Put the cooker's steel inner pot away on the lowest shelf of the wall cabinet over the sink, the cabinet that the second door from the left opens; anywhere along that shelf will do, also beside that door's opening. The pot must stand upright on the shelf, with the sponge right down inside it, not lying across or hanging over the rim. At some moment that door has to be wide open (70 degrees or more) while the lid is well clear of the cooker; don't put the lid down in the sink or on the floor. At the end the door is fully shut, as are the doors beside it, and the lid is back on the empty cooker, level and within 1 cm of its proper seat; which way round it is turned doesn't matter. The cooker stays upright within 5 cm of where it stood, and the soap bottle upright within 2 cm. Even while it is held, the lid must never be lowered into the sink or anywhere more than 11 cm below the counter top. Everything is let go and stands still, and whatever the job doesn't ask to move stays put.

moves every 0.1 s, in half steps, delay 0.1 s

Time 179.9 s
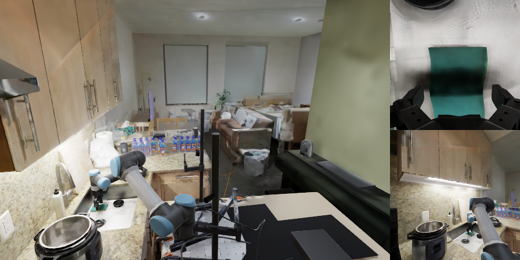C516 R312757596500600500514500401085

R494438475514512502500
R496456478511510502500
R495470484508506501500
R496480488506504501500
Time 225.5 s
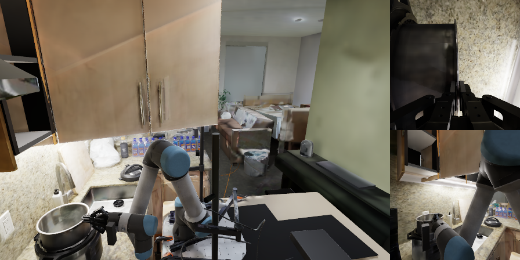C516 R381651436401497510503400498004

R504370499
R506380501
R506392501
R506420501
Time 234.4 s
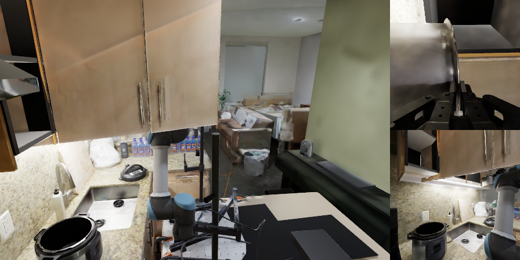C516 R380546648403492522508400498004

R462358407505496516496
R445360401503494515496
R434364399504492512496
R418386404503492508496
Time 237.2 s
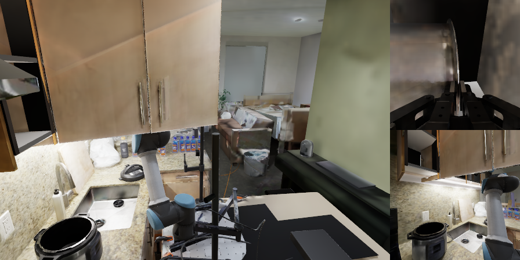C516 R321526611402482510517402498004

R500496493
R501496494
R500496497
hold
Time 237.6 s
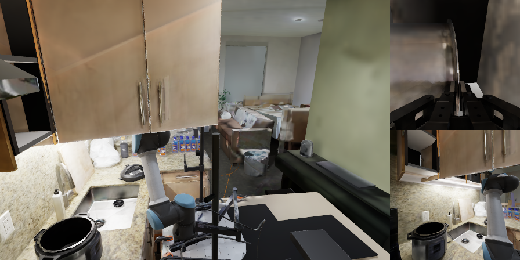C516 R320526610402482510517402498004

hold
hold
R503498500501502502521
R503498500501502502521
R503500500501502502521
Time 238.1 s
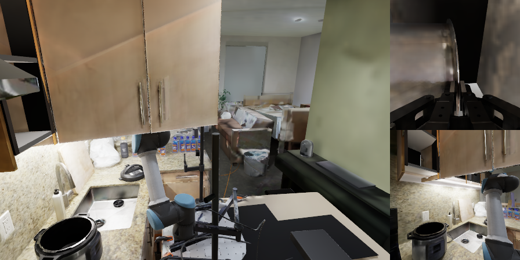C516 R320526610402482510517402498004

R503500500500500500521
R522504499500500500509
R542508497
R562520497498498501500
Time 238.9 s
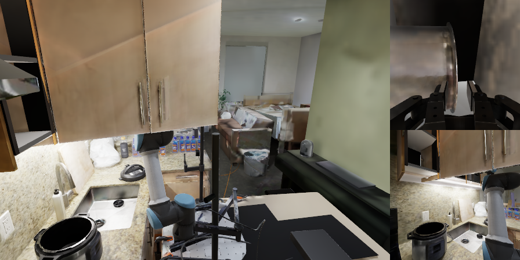C516 R329529609403480509520402497025

R555660487501488536485
R544684468502490540488
R535700453503490545489
R531706430501496546490
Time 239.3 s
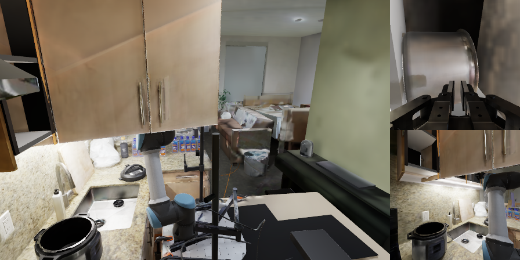C516 R336545606406466505534406497010

R527704411501500546490
R526698390500504544500
R527690374499508543500
R531678362501512542500
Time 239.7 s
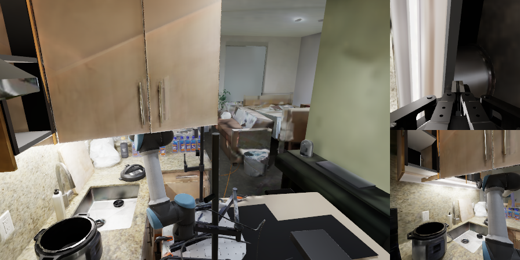C516 R340568596414448504551414496001

R534670349501514542500
R540658340502516540500
R543650335503516542499
R550640328502516540499
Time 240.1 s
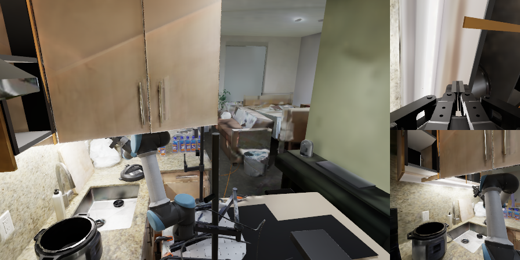C516 R344587578425434507566425492001

R555632324504516539499
R563624321503518535499
R569620319504518532499
R577614320503518525499
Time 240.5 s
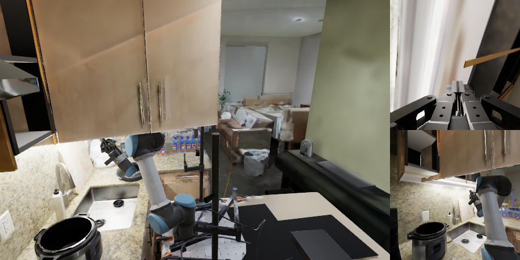C516 R350603557439422510577438486001

R583610321503520518499
R591608323501520512499
R595604325501520504499
R602600324499520498499
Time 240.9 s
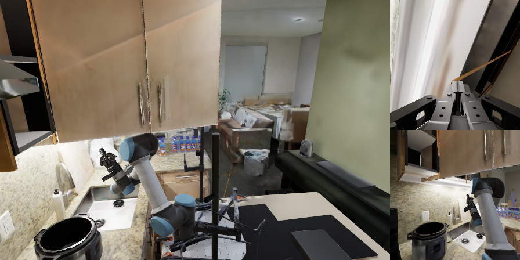C516 R360615535447416513581446478001

R606594326498518494499
R612584324497516492499
R615576325496516491499
R618558323497512492499
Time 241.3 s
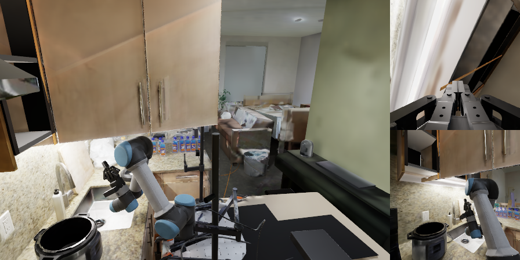C516 R373626513448416518579445472001

R622542320498508494499
R622514320500502500499
R622490320504498505499
R618460333505496511499
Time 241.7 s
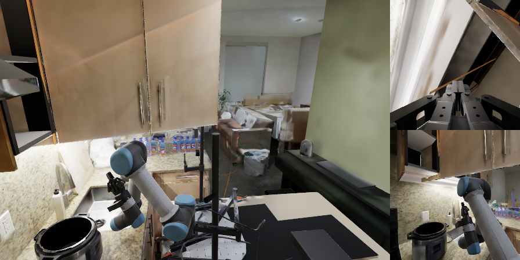C516 R388631491448417520577444470001

R616434344507496517499
R606412371509504519499
R597396395508510521499
R586382428510522520499
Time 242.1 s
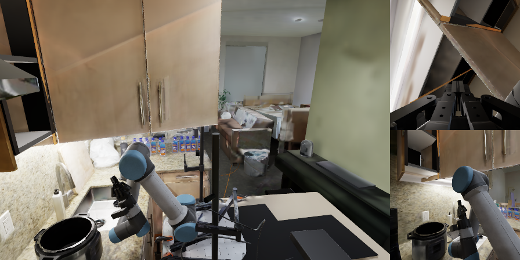C516 R402624472453413517581450469001

R579370455509534519499
R577354491509552516499
R579340520511570515499
R586338554509586513499
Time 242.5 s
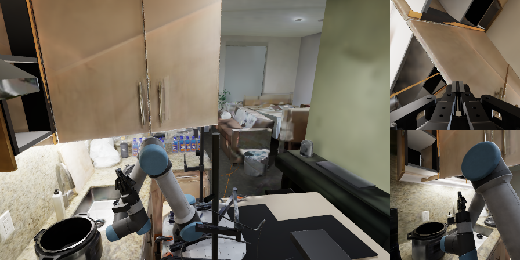C516 R412608466463409520580458457001

R595338579510598510499
R610358600507602507499
R622376614508606504499
R639400619507606503499
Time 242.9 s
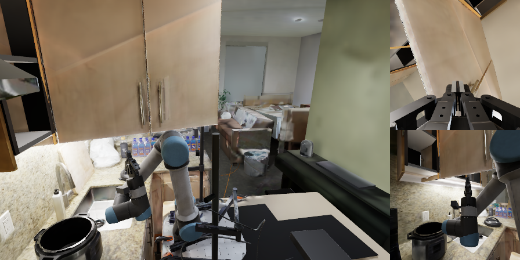C516 R423589475477407528560464429001

R649420619506604501499
R642434604504596499499
R631444588502588499499
R603454564502572499499
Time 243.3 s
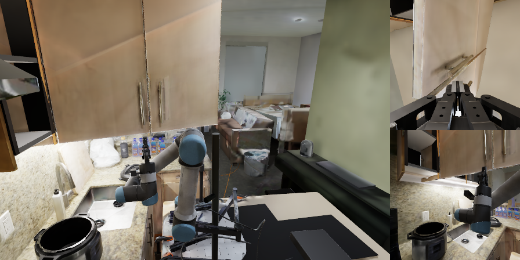C516 R441578489491406532525467409001

R577462545502558499499
R549474526500538497499
R526484516500524497499
R510492507500512497499
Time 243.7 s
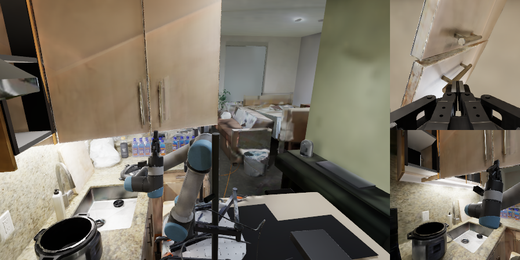C516 R452573495500406533502467406001

R501496504499506498499
hold
R496500501
R496500501
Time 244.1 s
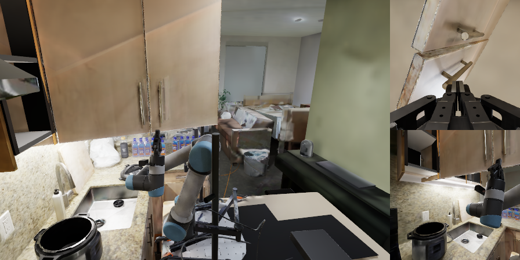C516 R453573496501406533498467406001

R496500501
R496500501
hold
hold
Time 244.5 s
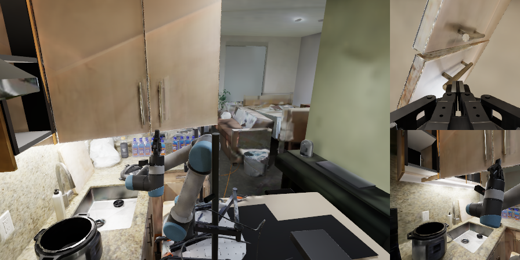C516 R453573496501406534498466406001

hold
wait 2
R497500512497500500499
R492500526494500499499
R487500534493500500499
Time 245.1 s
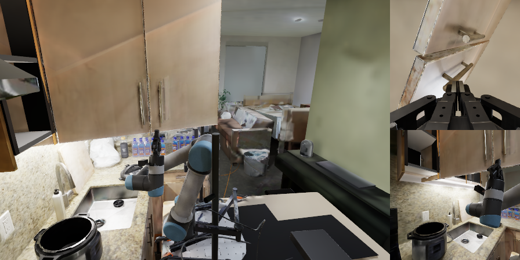C516 R452573496501406534498466406001

R487500539493498500499
R487500539490498500499
R487500539490498500499
R485500538490498500499
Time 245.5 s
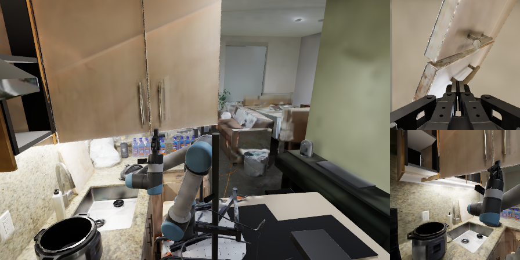C516 R450572501500407537499463407001

R485502538492498499499
R481500546490498500499
R476500555488498501499
R462502577483494500499
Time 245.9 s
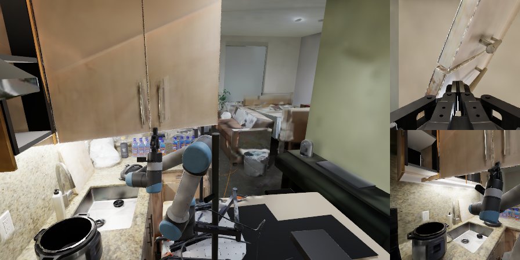C516 R448572505500408540500460408001

R449502596480492500499
R429502621474486499499
R414500637470482497499
R397500647468476496499
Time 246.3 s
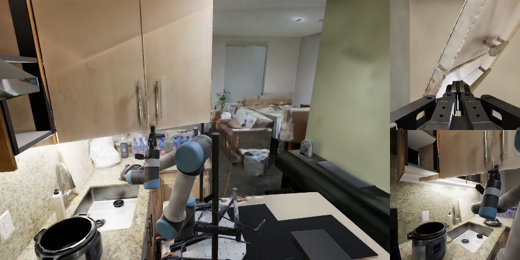C516 R443572516498412547503453412001

R384500651468474496499
R373502649469470495499
R365502645469466495499
R357502636471462494499
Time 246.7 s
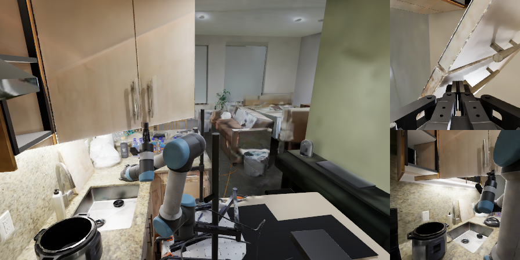C516 R429572533491419557512442419001

R349502629473460493499
R343502617474458492499
R337502609474456492499
R339502595477456492499
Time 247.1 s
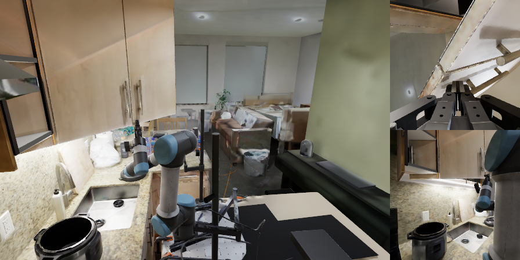C516 R411572548479426564523433429001

R342502585479456491499
R350502572481458491499
R357502562483460490499
R368502549486464491499
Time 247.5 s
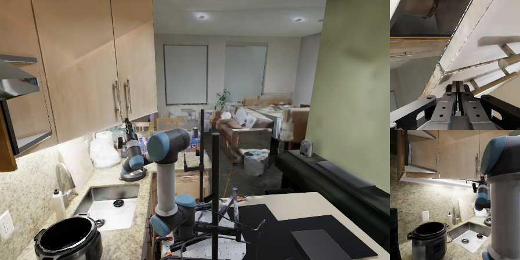C516 R392572558464433565532426441001

R376500541486466491499
R387500532489470491499
R396500526490472493499
R404500521491474491499
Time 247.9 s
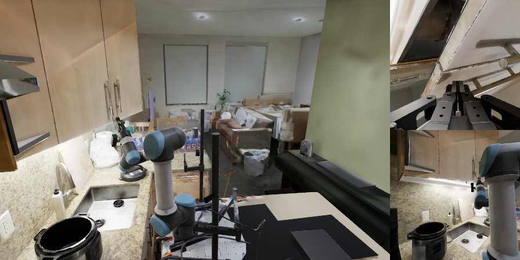C516 R377572564452438562537422450001

R410502516493476493499
R418502513493480493499
R425502510494482495499
R431500508494484495499
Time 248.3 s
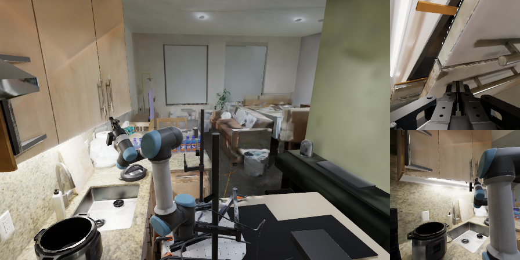C516 R366572566444442559540419457001

R436500504496484495499
R442500502496486495499
R447500502496486495499
R451502501496488495499
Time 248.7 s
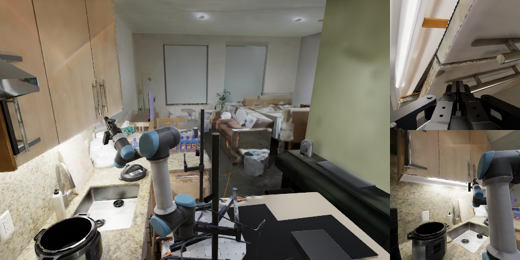C516 R359572566440444557541417461001

R456502500496490495499
R460502499498490497499
R463502500498492497499
R466500500498492497499
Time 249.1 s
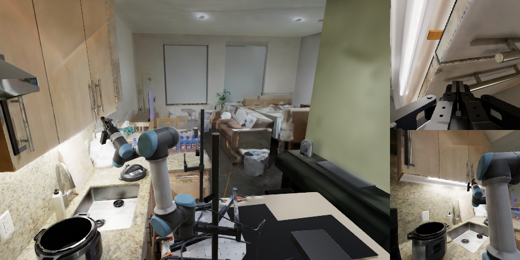C516 R353572567436446555541416464001

R468500501498492497499
R472500498498494497499
R474500499499494498499
R477502499
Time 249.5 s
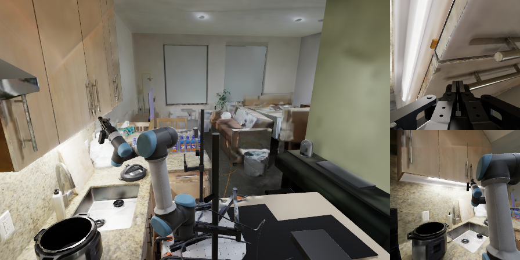C516 R349572566434447553541415466001

R477502499499496498499
R480502500
R482502499499496498499
R484502499
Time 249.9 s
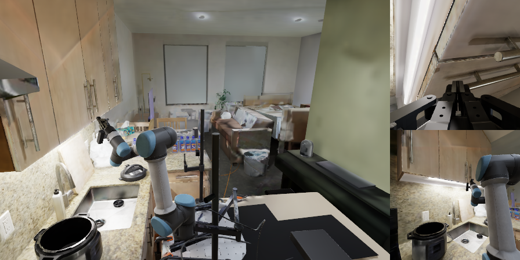C516 R347572566433447552541415467001

R484500499
R489500498
R493500500
R496502501
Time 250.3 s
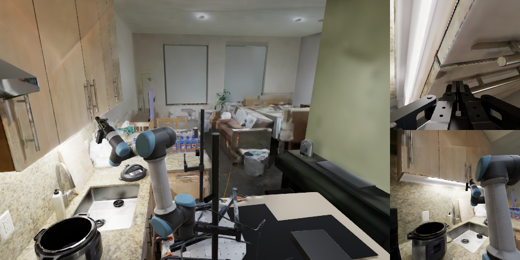C516 R345572566432448552541415468001

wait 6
R504516512495500494499
R506534525489500485499
R512564551481502474499
R517590571473504466499
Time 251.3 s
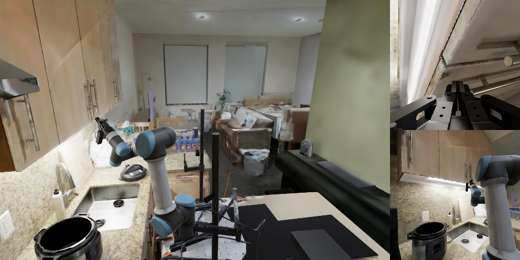C516 R345574567430451552539413470001

R522614595465506456499
R527630612460506452499
R530644626456508446514
R534652636453508442508
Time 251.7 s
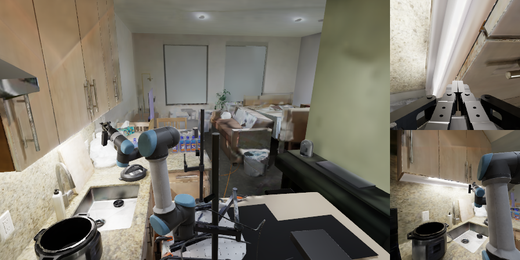C516 R346586578425470559523405481001

R536658642450508442531
R537662646449508440531
R537666646449508440540
R539670645449508440540
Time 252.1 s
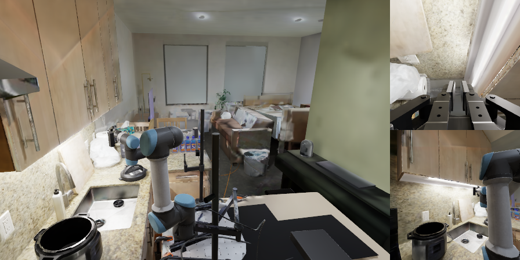C516 R349605595423501564499400500017

R539670642448508442540
R539672642448508442531
R538674641448508442517
R539674639448508442513
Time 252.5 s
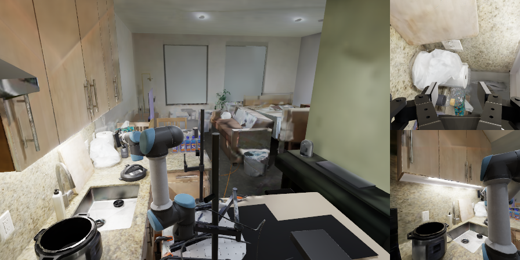C516 R353626612430533563475406522057

R538676638446508443500
R540676637446508443500
R540676634446506443500
R539674632446506446500
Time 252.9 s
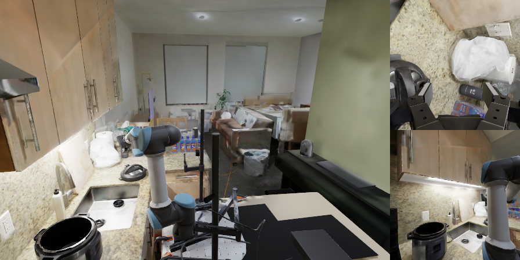C516 R357647629443562554455422543063

R540670627447506447500
R541668621448506449500
R540656609453506452500
R539644598457506457500
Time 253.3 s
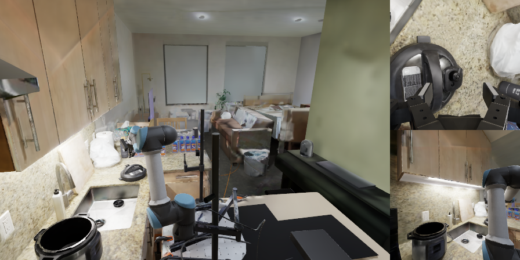C516 R361667644460583539441445559063

R534616577464504464500
R529594560472504471500
R522562541481502481500
R516538525489502488500
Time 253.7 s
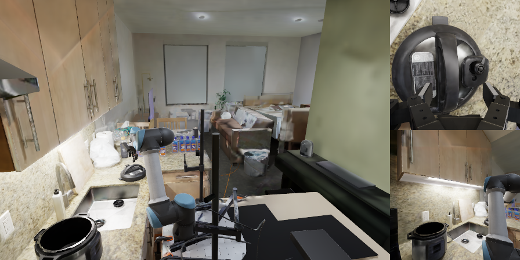C516 R365682654475593526435464567063

R511522515494500495500
R507512507
R505506504
R505504504
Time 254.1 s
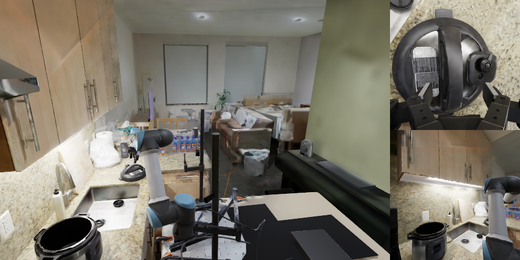C516 R366685656478595522434469569063

R504502502
hold
hold
hold
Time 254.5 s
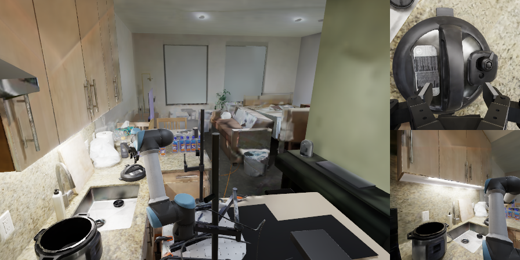C516 R367686657478595522434469569063

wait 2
R494516502
R489534505503500500500
R484560512
R479580515
R479578512
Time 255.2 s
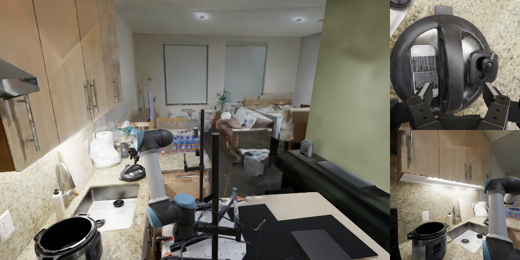C516 R366689658478595523434468568063

R481570511
R486552505
R490536503
R493522500
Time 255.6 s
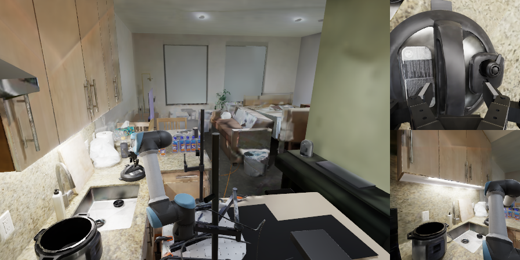C516 R364697660478595523434468568063

R494514499
R496510498500500500460
R496506498500500500460
R496504498500500500460
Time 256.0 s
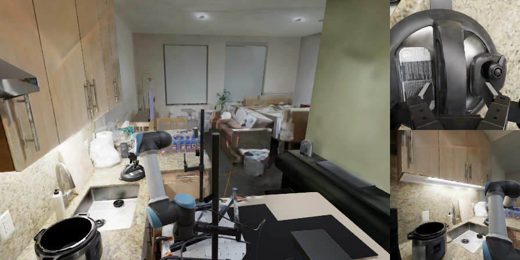C516 R364699660478595523434468568063

R498504497
R499502498500500500460
R500502497500500500465
R502500499500500500475
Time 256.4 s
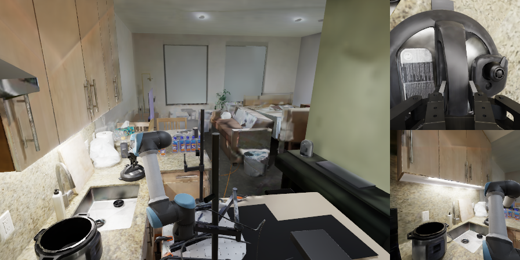C516 R363699660478595523434468568025

R502500499499500498475
R500486490499496498475
R500472483499494498490
R499454454499488498490
R496436426500486500490
